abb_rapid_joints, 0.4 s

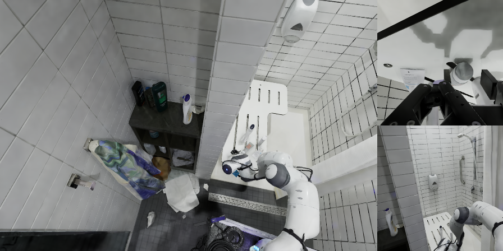R joints 1 88 24 -82 -133 126 148, 617 162 -284, 66 -33 -68, 45 89 0, 46. Camera -13 416 1217, 44 13 -89, 29 -96 1
MoveAbsJ [0.9,88.4,23.9,-81.8,-133.5,126.0,147.6], vmax, fine, tool0;
g_MoveTo 45.8;

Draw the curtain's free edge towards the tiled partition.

MoveAbsJ [-10.1,67.0,21.6,-108.3,-139.7,134.3,150.4], vmax, fine, tool0;
g_MoveTo 46.8;
